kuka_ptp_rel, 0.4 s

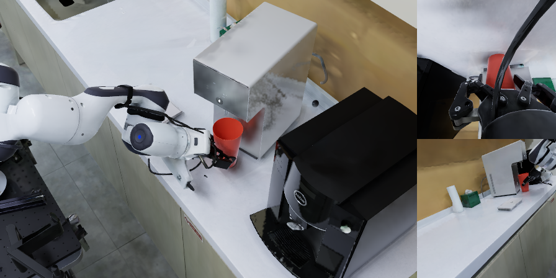R joints -82 50 53 -113 13 186 -65, 646 -398 58, 76 -4 -64, 6 100 1, 84. Camera 79 -1126 1193, 37 53 -76, 82 -57 0

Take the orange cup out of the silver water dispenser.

PTP_REL {A1 0.23, A2 0.06, A3 -0.19, A4 0.42, A5 -0.07, A6 -0.22, A7 0.02}
GRIP(80.4)
